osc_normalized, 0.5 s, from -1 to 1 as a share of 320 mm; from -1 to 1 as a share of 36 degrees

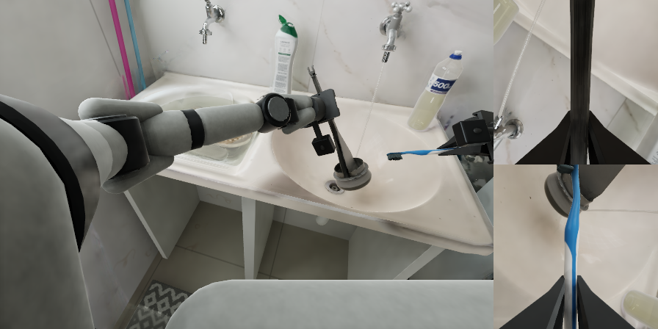R 459 -368 91, 45 39 -81, 86 7 51, 10. L 616 -146 95, 67 -60 -44, 30 76 -58, 12. Base. Camera 62 61 457, 70 1 -72, 0 -100 -1

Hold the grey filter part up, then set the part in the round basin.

[-0.066, -0.015, -0.033, -0.001, 0.244, 0.100, 1.00, -0.015, -0.071, 0.013, 0.181, -0.198, -0.122, 1.00, 0.000, 0.000, 0.000]
